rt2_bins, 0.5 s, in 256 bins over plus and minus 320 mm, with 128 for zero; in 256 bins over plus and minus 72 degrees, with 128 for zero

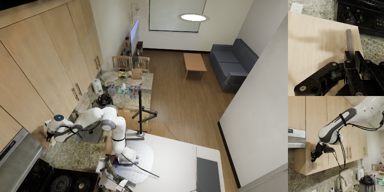R 610 160 709, 56 23 -79, -38 93 0, 12. Camera -386 570 1858, 17 -70 -69, -97 -23 0

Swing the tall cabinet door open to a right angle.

0 110 119 128 128 128 138 255
